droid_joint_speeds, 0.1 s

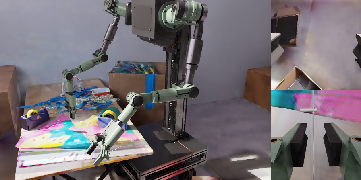R joints 115 -88 -74 -47 5 71 -14, 511 -395 13, 0 -1 -100, 18 -98 1, 21. L joints 79 97 -94 -81 9 45 -16, 668 460 208, 72 0 -69, -1 -100 -1, 75. Torso joints 643. Base. Camera 960 1354 869, -47 -81 -34, -87 50 0

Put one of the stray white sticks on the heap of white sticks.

[-0.01, 0.00, 0.00, -0.02, 0.00, 0.01, 0.00, 1.00, 0.00, 0.00, 0.00, 0.00, 0.00, 0.00, 0.00, 0.00, 0.000, 0.000, 0.000, 0.00]
